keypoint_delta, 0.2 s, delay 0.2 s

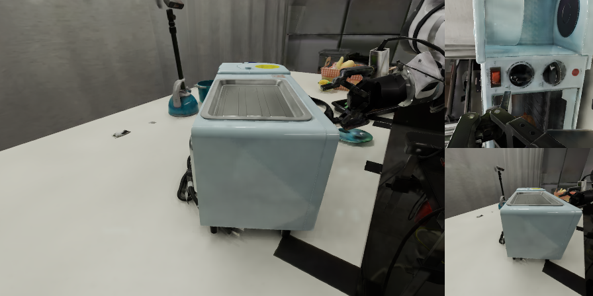R 238 188 509, -97 24 7, 25 97 1, 88. Camera 317, -1 51 86, 100 3 0

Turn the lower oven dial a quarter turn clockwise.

R498501500502504500500495500
